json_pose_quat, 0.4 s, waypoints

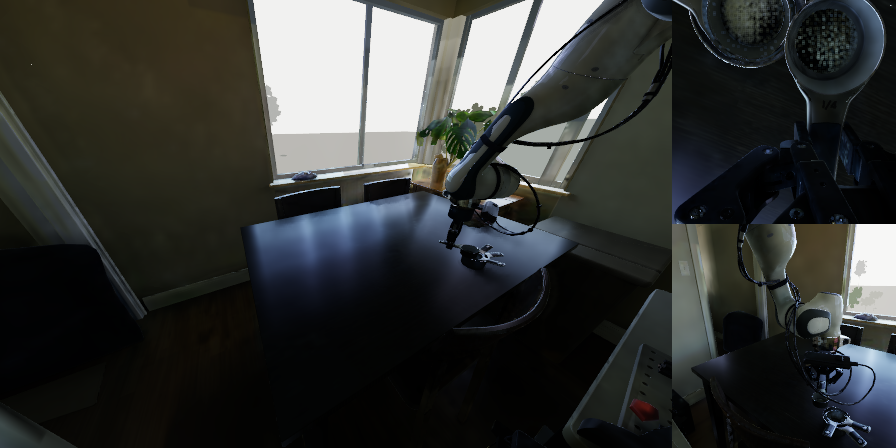R 548 -190 86, 0 1 -100, -39 92 0, 26. Camera 186 503 504, 79 -41 -46, -47 -89 0
{"arm": {"position": [0.548, -0.190, 0.086], "rotation": [0.001, -0.197, 0.980, 0.003], "gripper": 0.026}}

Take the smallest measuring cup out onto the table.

{"arm": {"position": [0.542, -0.146, 0.058], "rotation": [0.019, -0.105, 0.994, 0.015], "gripper": 0.000}}
